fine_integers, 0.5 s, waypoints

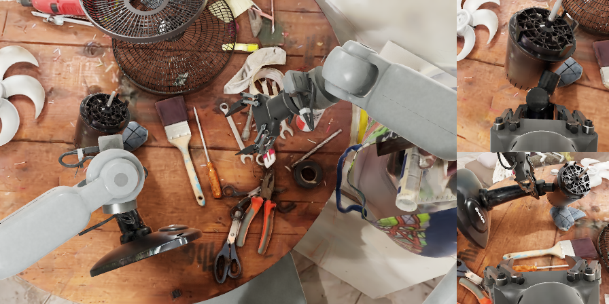R 480 -140 180, 3 69 -72, 100 -3 0, 89. L 502 127 119, 39 15 -91, -5 -98 -18, 41. Camera 162 -40 1202, 27 -8 -96, -28 -96 0
47963,-13990,18019,-18070,-17486,-7298,8900,50182,12678,11881,-29093,1223,-5898,4144

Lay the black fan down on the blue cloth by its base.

47980,-13989,18019,-18077,-17487,-7302,8940,50629,11536,10973,-29423,2161,-5484,0
